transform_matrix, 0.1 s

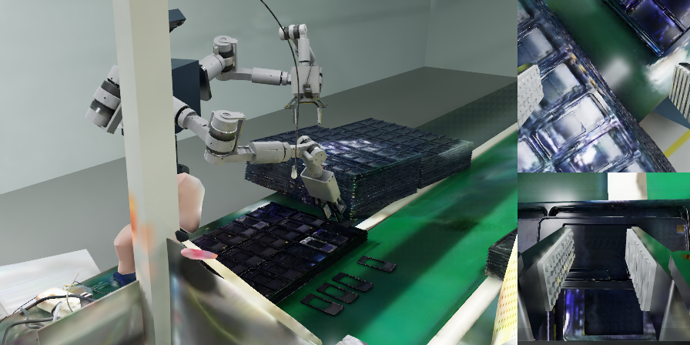R 577 -56 83, 18 49 -85, 94 -35 0, 36. L 413 197 302, 15 -31 -94, -90 -43 -1, 79. Camera 936 -1739 849, -32 88 -34, 94 34 0
right matrix: 0.294 0.938 0.182 0.577 0.801 -0.346 0.489 -0.056 0.522 0.002 -0.853 0.083; gripper: 0.036
left matrix: 0.407 -0.901 0.153 0.413 -0.847 -0.434 -0.305 0.197 0.341 -0.006 -0.940 0.302; gripper: 0.079

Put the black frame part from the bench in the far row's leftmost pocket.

right matrix: 0.293 0.938 0.183 0.579 0.799 -0.346 0.491 -0.056 0.524 0.002 -0.852 0.083; gripper: 0.048
left matrix: 0.411 -0.899 0.153 0.413 -0.846 -0.439 -0.303 0.199 0.339 -0.005 -0.941 0.301; gripper: 0.081
